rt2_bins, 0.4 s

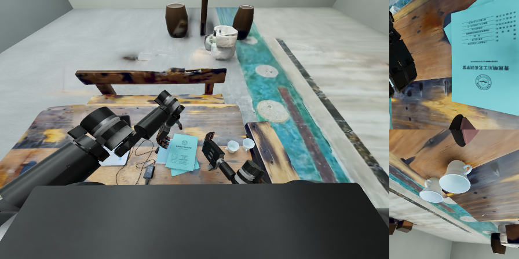R 459 -176 136, 18 9 -98, 97 -16 17, 107, tips -36 85 167, 39 201 220, 36 228 196, 35 247 164. L 596 121 177, 76 -18 -62, 59 -20 78, 117, tips -33 -92 164, 54 -218 212, 49 -244 186, 48 -262 154. Base. Camera 112 2 963, 55 0 -84, -1 -100 0

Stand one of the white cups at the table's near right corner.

0 132 104 126 125 133 133 21 128 128 128 128 128 128 128 128 128 128 128 128 128 128 128 128 128 128 10 128 128 128 128 128 128 128 128 128 128 128 128 128 128 128
